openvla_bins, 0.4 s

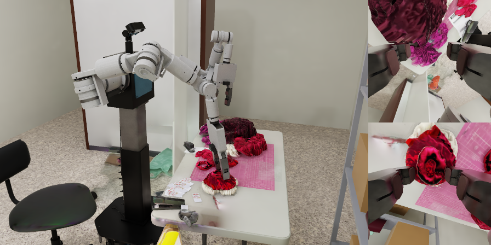R 195 257 1682, 17 91 37, -20 -34 92, 84. L 245 -122 2237, -10 94 32, -88 7 -47, 102. Camera 900, 0 -94 -34

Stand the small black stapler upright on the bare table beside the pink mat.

129 124 126 128 129 127 236 128 128 128 128 128 128 255
